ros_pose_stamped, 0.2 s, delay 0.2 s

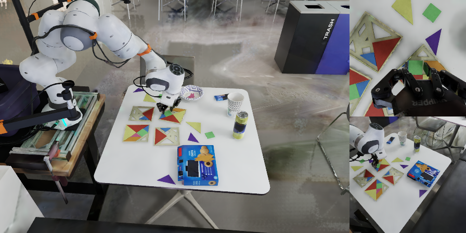R 517 110 22, -18 28 -94, 84 54 0, 48. Camera 650 -979 920, -6 76 -65, 100 8 0
pose: {position: {x: 0.5166, y: 0.1097, z: 0.0220}, orientation: {x: -0.472, y: -0.865, z: -0.080, w: 0.148}}
gripper: {position: 0.0480}

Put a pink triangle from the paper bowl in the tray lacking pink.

pose: {position: {x: 0.5379, y: 0.1350, z: 0.0533}, orientation: {x: -0.361, y: -0.921, z: -0.083, w: 0.120}}
gripper: {position: 0.0530}
